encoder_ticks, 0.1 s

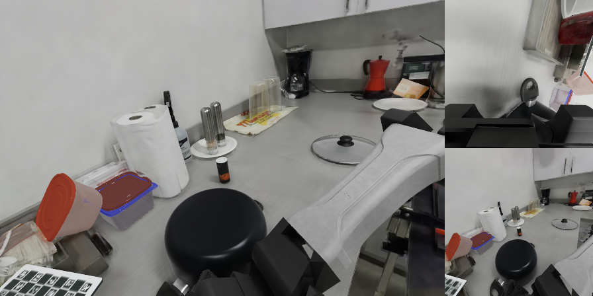R joints 61 155 127 -28 31 -54, 389 466 43, 68 18 -71, 68 20 71, 52. Camera 174 592 466, 61 -65 -44, -77 -63 -13
2746,3810,3495,1727,2400,1432,52

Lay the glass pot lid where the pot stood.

2773,3693,3421,1700,2400,1444,53
